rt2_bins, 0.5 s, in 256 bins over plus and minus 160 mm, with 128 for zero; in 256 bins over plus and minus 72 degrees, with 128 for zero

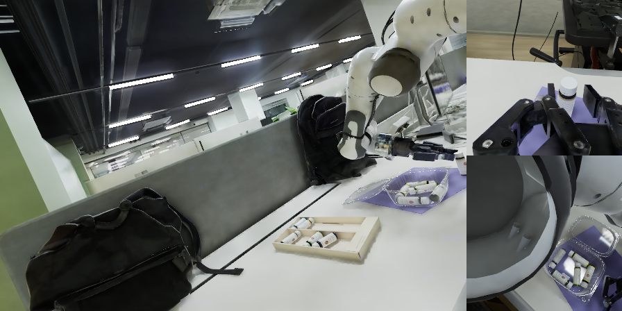R 376 -382 77, -92 -7 -39, -7 100 -1, 35. Camera 75 582 391, 86 -51 -6, -49 -79 -38

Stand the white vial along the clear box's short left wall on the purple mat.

0 141 170 138 146 77 112 149
